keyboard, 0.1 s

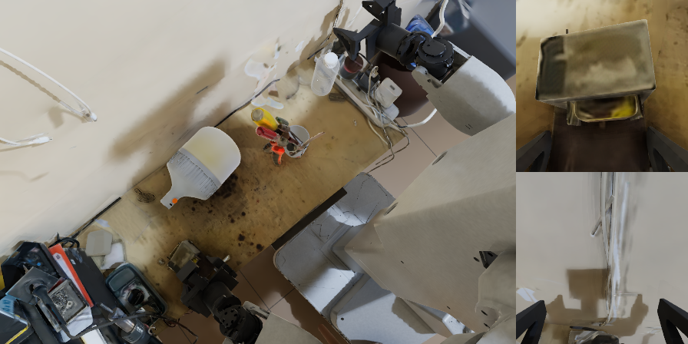R 209 792 505, -65 36 67, 72 0 69, 89. L -140 957 -50, -51 74 44, 68 3 73, 76. Camera 970, 0 98 20, 100 0 0

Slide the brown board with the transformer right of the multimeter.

L> d1 f1 s2 z14
